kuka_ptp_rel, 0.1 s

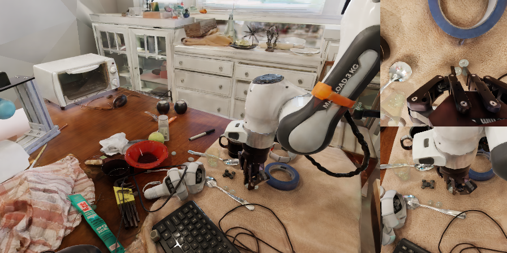R joints -9 17 8 -143 -12 160 -40, 467 15 21, 0 -1 -100, -77 64 0, 20. Camera 362 541 538, 45 -73 -52, -85 -52 0

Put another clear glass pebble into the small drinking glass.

PTP_REL {A1 -0.08, A2 0.01, A3 0.02, A4 -0.08, A5 -0.07, A6 0.16, A7 -0.25}
GRIP(0.0)
